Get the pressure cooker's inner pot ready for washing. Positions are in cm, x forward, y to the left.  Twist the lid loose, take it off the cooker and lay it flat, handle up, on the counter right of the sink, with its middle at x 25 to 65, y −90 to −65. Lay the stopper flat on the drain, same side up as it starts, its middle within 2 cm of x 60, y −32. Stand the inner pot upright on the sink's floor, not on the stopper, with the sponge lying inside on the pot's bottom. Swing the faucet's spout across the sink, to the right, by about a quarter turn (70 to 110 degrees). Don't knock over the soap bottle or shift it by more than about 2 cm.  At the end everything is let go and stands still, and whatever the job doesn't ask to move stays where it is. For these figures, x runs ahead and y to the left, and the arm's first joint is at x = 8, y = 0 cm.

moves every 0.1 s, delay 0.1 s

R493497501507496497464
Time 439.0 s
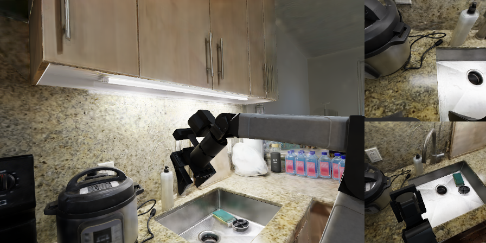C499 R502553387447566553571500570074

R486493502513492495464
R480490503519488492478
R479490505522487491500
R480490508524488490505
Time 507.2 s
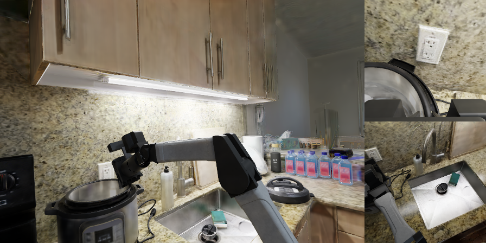C499 R439559418435542564565487575014

R499504496499500498486
R500504496499500498486
R500504496499500498486
R500491500501500500490
R500478504502501501490
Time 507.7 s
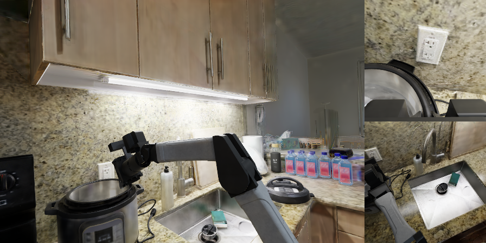C499 R439559418435542563565487575014

R500464507503500503490
R499451508505500505490
R500442505505500506490
R501435503505501507490
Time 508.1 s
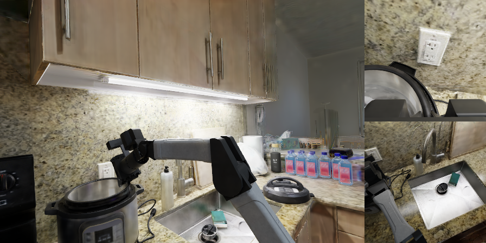C499 R438557418436546562564487576013

R503437504506501509490
R505441505508502510490
R505442506510503512490
R504441506510503512490
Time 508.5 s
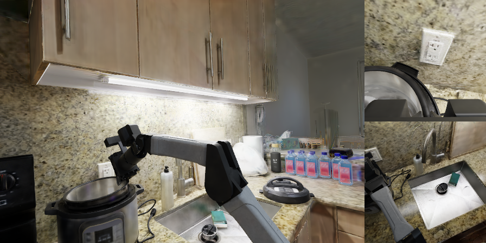C499 R437556418437550559562488577013

R505441506510503512490
R505442506510503512490
R504444506510503512490
R504447507510503511490
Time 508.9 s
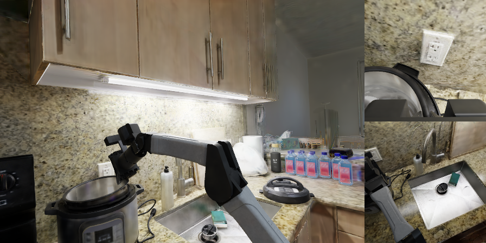C499 R437555417436550559562488578012

R504449507510503511490
R505452508510503510490
R505456508509503509490
R504461510508503509490
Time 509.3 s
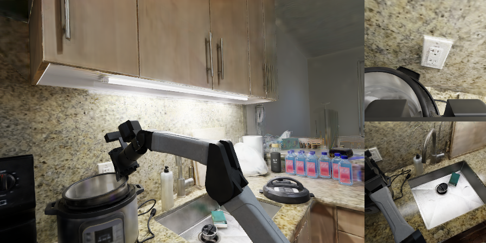C499 R437551416435548559562489578012

R503469511507504507490
R502481511506504505490
R500490512505504504490
R500495513504504503490
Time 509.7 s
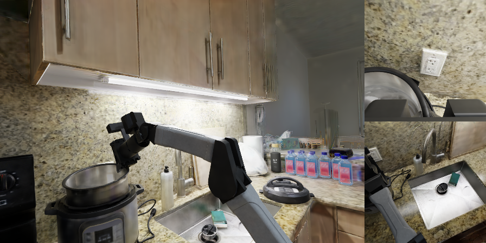C499 R438543416432542560562489578012

R500497513504504503490
R499498513504504503490
R499498513503504502490
R499499513503504502490
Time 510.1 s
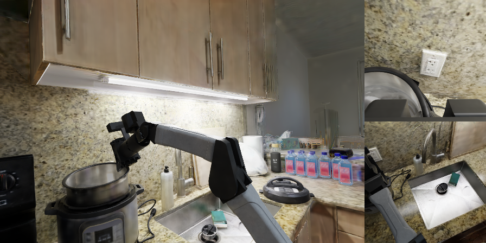C499 R438542416432542560562489578012

R499499513503504502490
R499500513503504502490
R503503512495504505490
R506507512487503508490
R508509510481503512490
R509511508477502515490
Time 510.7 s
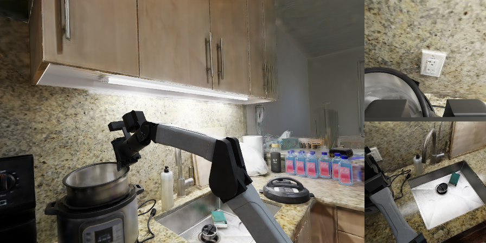C499 R438542416431542559563494577012

R508511505475502516490
R505511500474501518490
R504509500474501517490
R503508500474500518490
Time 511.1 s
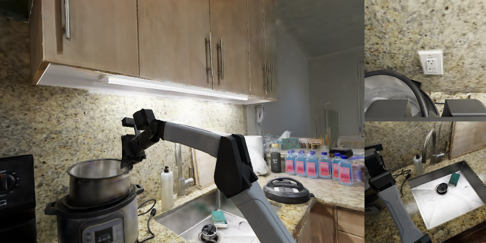C499 R441540417426542553563518575010

R500502497476500517490
R498498493478498516490
R496490490483498515491
R495485489487497513491
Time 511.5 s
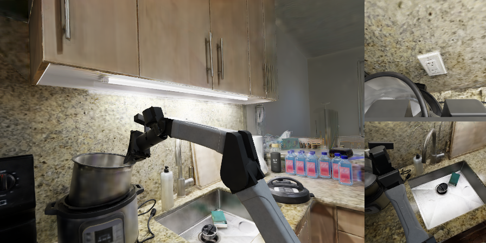C499 R443535416420537548560541569009

R498479491491497512491
R500474492494497511492
R503466491495497511492
R505458486496496511492
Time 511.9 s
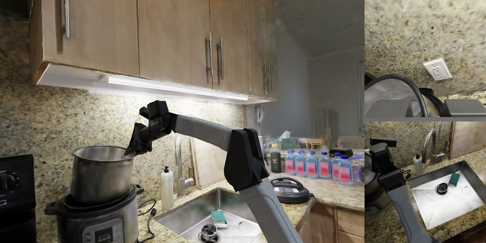C499 R445527417419531549558545567008

R499472480494493508492
R491492474490491505492
R485515474487489501492
R481531477484489498492
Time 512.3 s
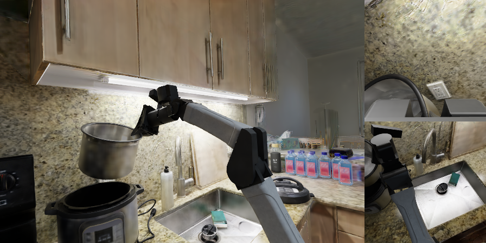C499 R451509419419517556557544569008

R478537479483489497492
R478536478484489497492
R479533481485489498492
R479528483487490499492
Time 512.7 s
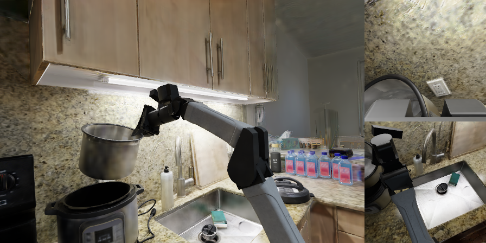C499 R452511417419520555557546568008

R480525486489491499492
R483523491492493499492
R490517496495495499492
R497507499498498500492
